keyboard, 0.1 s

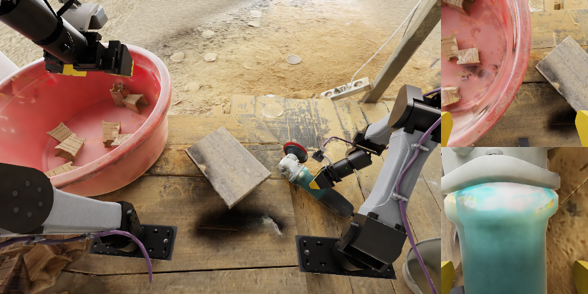R 318 703 315, -77 61 -19, 44 73 53, 87. L -261 255 380, 6 89 46, 100 -1 -10, 93. Camera 751, -3 82 57, 100 4 0

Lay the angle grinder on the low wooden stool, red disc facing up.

-
